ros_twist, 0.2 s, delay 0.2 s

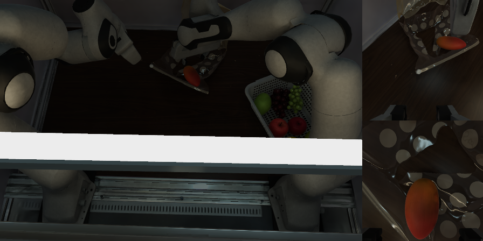R 500 -33 114, -20 7 -98, 45 -88 -15, 69. L 445 207 236, 22 -30 -93, -81 -59 0, 27. Camera -298 19 1150, 45 -1 -89, 3 -100 2

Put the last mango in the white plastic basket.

right_twist: {linear: {x: -0.009, y: 0.011, z: -0.119}, angular: {x: 0.00, y: -0.01, z: -0.11}}
right_gripper: {position: 0.074}
left_twist: {linear: {x: 0.000, y: 0.000, z: 0.000}, angular: {x: 0.00, y: 0.00, z: 0.00}}
left_gripper: {position: 0.028}
